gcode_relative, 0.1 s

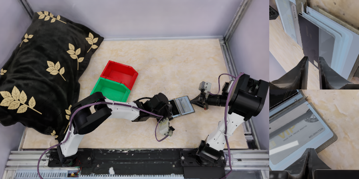R 289 -299 22, 31 88 -37, 94 -34 -1, 0. L 250 -177 34, 20 -70 -68, -18 66 -73, 13. Camera -161 -34 953, 49 4 -87, 0 -100 -4

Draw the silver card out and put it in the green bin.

T2 G91 G1 X0.2 Y0.4 Z-0.1 A0.0 B-0.1 C-0.1 S13.0
